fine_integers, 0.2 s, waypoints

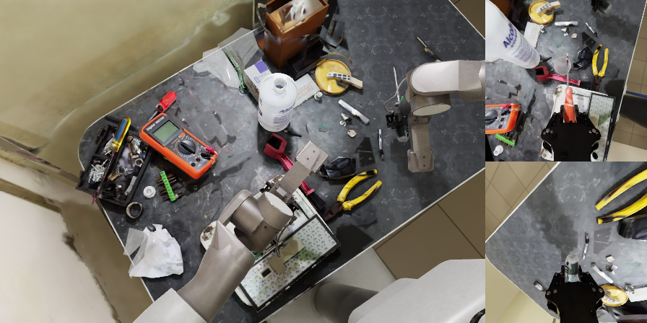R 347 -317 69, -2 -23 -97, 52 83 -21, 31. L 348 43 121, 13 -38 -92, -95 -31 0, 25. Camera 261 194 985, 23 -13 -97, -53 -85 -1
34706,-31674,6940,8292,29671,-3545,3054,34786,4286,12075,23130,-16827,4898,2541

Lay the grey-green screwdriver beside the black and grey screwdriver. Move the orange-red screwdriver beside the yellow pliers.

39069,-37917,6940,4432,30173,-3381,1104,27810,-3152,12075,21195,-18856,4485,704
